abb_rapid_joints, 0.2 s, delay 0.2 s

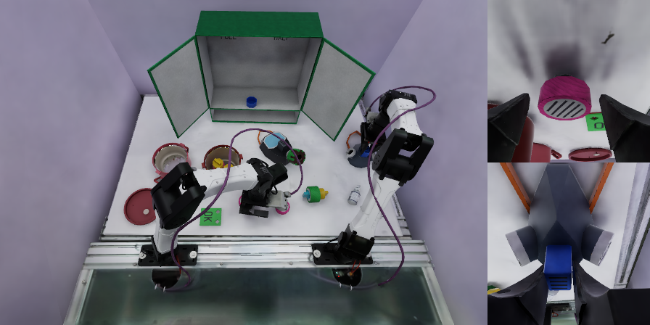R joints -22 133 121 -79 0 -11, 383 -463 67, -3 1 -100, -19 -98 0, 24. L joints -61 111 79 -57 -1 39, 183 29 35, 0 0 -100, -99 17 0, 80. Camera -107 37 850, 49 0 -87, -1 -100 0
T_ROB_R: MoveAbsJ [-22.1,132.6,120.9,-78.8,-0.1,-10.9], vmax, fine, tool0;
T_ROB_R: g_MoveTo 24.0;
T_ROB_L: MoveAbsJ [-60.8,111.3,78.8,-57.0,-0.7,39.3], vmax, fine, tool0;
T_ROB_L: g_MoveTo 80.5;

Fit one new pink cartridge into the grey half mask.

T_ROB_R: g_MoveTo 0.0;
T_ROB_L: MoveAbsJ [-60.8,111.3,78.5,-56.6,-0.7,39.3], vmax, fine, tool0;
T_ROB_L: g_MoveTo 77.1;
